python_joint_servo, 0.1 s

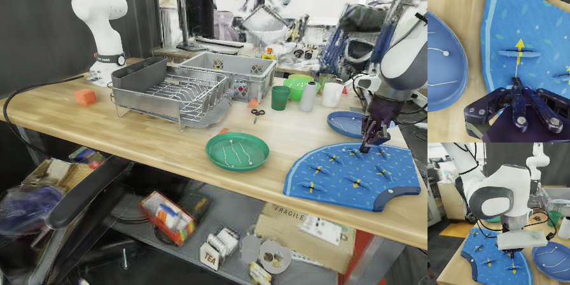R joints -22 31 6 -130 0 162 -73, 506 -143 23, 1 2 -100, -82 57 0, 1. Camera 179 524 414, 75 -38 -54, -44 -90 2
arm.servo_j([-0.389, 0.545, 0.100, -2.272, -0.006, 2.827, -1.271])
arm.gripper.move(0.001)

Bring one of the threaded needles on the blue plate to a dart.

arm.servo_j([-0.405, 0.544, 0.100, -2.287, -0.007, 2.839, -1.287])
arm.gripper.move(0.000)
